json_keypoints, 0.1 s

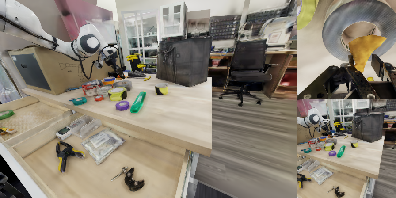R 874 -84 93, 37 -23 -90, 54 84 1, 37. Camera 269 -600 281, 79 42 -44, 43 -90 -7
{"arm": {"points": [828.8, -56.0, 200.8, 858.2, -107.3, 92.6, 888.9, -59.7, 93.2]}}

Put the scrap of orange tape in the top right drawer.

{"arm": {"points": [826.7, -56.0, 203.4, 863.8, -91.9, 94.6, 874.6, -75.0, 94.6]}}
